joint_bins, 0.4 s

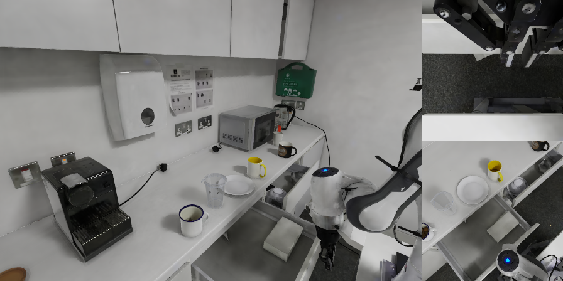R joints 25 -18 1 -168 9 140 19, 247 131 -38, -21 0 -98, 0 -100 0, 18. Camera 228 773 601, 61 -71 -35, -76 -65 0

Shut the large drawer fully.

127 157 125 139 131 146 121 53
